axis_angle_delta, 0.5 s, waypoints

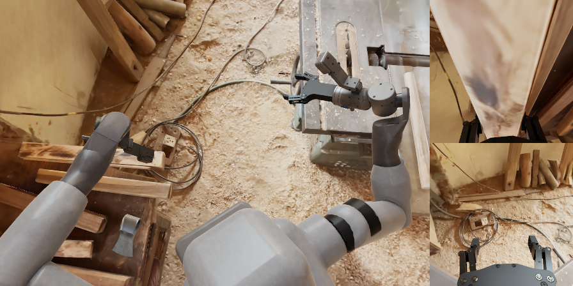R 384 -402 215, 75 37 -54, 47 -88 5, 72. L 505 210 138, 23 35 -91, -83 56 0, 50. Camera 118 29 1003, 27 -16 -95, -50 -87 0

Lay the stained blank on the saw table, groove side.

right position: 4.2 16.9 4.0; rotation: -0.17 -0.31 0.93 32.9
left position: 0.0 0.0 0.0; gripper: 0.8
